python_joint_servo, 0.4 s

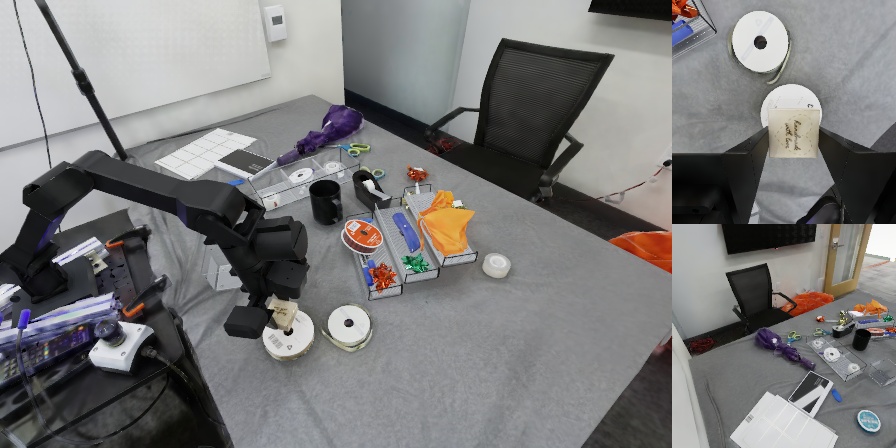R joints -45 139 121 -59 1 6, 367 -370 79, 13 -16 -98, -77 -63 0, 46. Camera 271 -740 606, 40 63 -66, 82 -58 -5
arm.servo_j([-0.784, 2.433, 2.111, -1.038, 0.020, 0.100])
arm.gripper.move(0.046)

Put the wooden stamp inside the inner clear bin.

arm.servo_j([-0.766, 2.334, 2.027, -1.056, -0.005, 0.008])
arm.gripper.move(0.035)
